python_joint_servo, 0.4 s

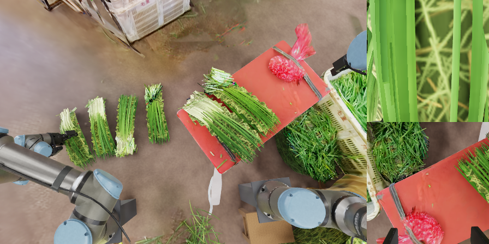R joints -101 -83 -103 -83 90 166, 406 -575 712, 0 1 -100, -4 100 1, 87. L joints -31 -165 -94 -30 67 222, 464 665 56, 16 -45 -88, -31 82 -48, 88. Camera 148 -20 1329, 25 -1 -97, -13 -99 -2
right.servo_j([-1.769, -1.440, -1.799, -1.444, 1.573, 2.902])
right.gripper.move(0.087)
left.servo_j([-0.548, -2.873, -1.642, -0.520, 1.162, 3.869])
left.gripper.move(0.088)

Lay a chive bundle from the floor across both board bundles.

left.servo_j([-0.455, -2.921, -1.475, -0.971, 0.978, 4.097])
